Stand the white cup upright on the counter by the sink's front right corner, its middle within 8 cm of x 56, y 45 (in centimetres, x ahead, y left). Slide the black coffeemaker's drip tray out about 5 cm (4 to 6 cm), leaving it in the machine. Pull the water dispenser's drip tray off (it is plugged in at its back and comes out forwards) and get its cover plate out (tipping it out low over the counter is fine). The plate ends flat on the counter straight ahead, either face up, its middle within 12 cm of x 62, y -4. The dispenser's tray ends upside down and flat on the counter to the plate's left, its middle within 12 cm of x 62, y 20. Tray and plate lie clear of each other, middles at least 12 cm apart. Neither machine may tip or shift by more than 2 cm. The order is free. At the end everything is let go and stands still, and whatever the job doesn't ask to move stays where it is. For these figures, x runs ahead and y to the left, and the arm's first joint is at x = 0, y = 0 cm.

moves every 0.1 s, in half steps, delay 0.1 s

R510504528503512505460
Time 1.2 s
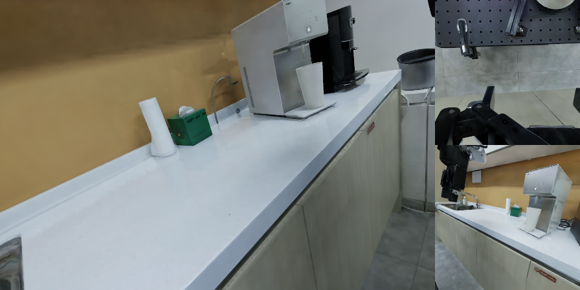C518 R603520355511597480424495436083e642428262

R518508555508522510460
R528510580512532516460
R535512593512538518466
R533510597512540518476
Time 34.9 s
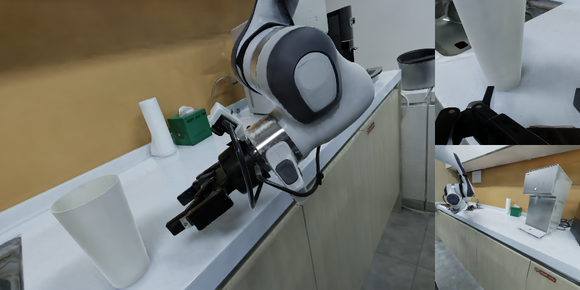C518 R467552330407537494499515599084e583430310

R569474571474530504500
R567472571476530503500
R567472571476530503500
R567472571477530505500
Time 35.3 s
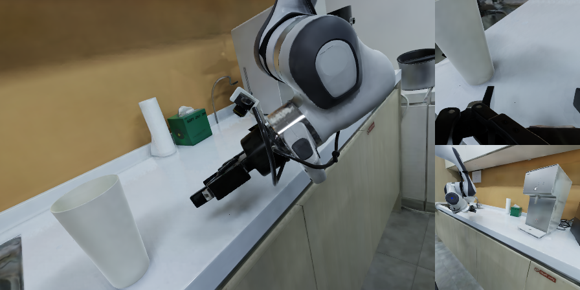C518 R476551339407538501512526596084e587428309

R567472571476530503500
R567474571477530505500
R567474571477530505500
R567476571477528505500
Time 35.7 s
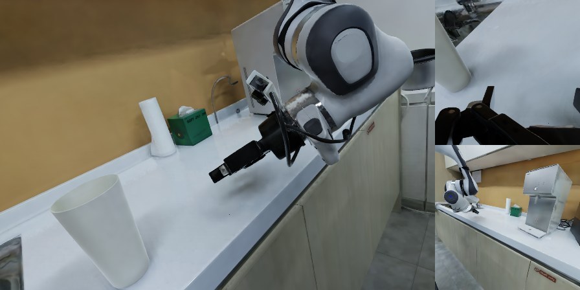C518 R487550351409539511528539588084e593425308

R567476571476528503500
R567476571476528503500
R567478571476528503500
R566480569477528505500
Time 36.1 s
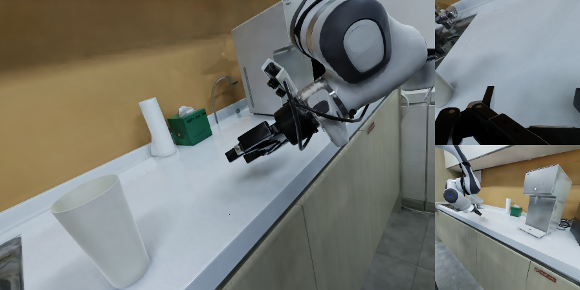C518 R496548362410540519539551577084e597424308

R566482569479528505500
R567484571479530505460
R567484571479530505460
R565484572479530505460
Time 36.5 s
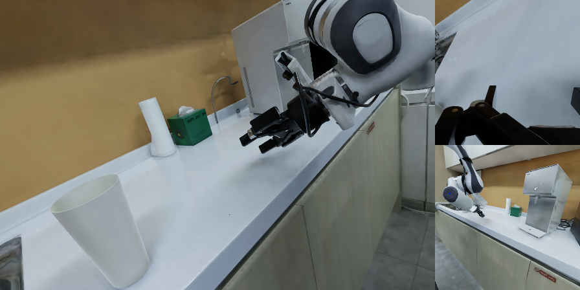C518 R506548373413541528549560563070e600423308

R565484572479530505460
R565484574479530507467
R565484574479530507476
R565486574479530509486
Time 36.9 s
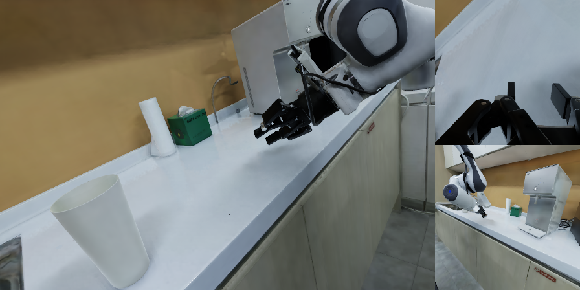C518 R516547383417543536556569547032e603423308

R566486576481532508495
R564488576481532508500
R564488578481532508500
R563488581481532508500
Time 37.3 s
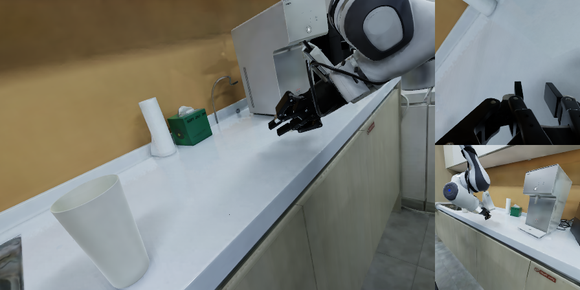C518 R526547393422544544559575529027e605422309

R561488585481532508500
R560490585481534508500
R560492587482534510500
R558494588482534510500
